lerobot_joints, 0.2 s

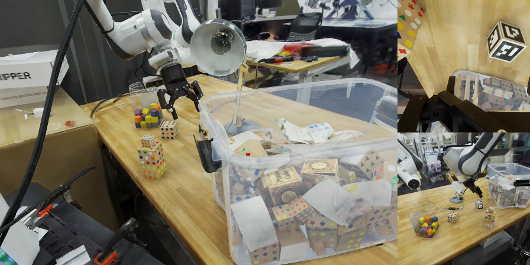R joints 3 32 5 -107 -34 115 140, 559 -33 166, -22 -50 -84, 92 -39 -1, 86. Camera -10 -472 490, 72 51 -48, 54 -84 -7
{"j1.pos": 3.0, "j2.pos": 31.6, "j3.pos": 5.0, "j4.pos": -107.0, "j5.pos": -34.5, "j6.pos": 114.8, "j7.pos": 140.2, "grip.pos": 98}

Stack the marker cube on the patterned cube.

{"j1.pos": 4.2, "j2.pos": 46.0, "j3.pos": 3.1, "j4.pos": -86.9, "j5.pos": -29.8, "j6.pos": 104.5, "j7.pos": 142.8, "grip.pos": 98}
